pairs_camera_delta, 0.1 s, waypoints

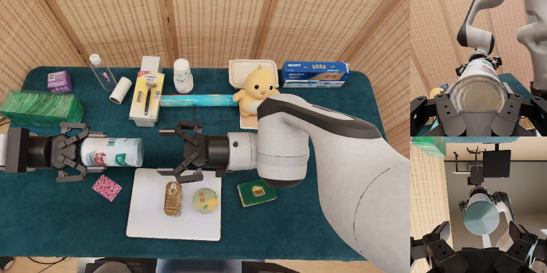R -103 35 583, -100 0 -2, 1 93 -37, 85. L -241 36 577, 100 0 2, 0 99 -12, 63. Camera 856, 1 -37 -93

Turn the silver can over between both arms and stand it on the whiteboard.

R: position x=+0 y=+0 z=-5 rotation rx=-0.3 ry=+0.1 rz=-0.1 grip=+1 | L: position x=+1 y=+1 z=+1 rotation rx=-0.2 ry=+0.2 rz=-0.4 grip=-40
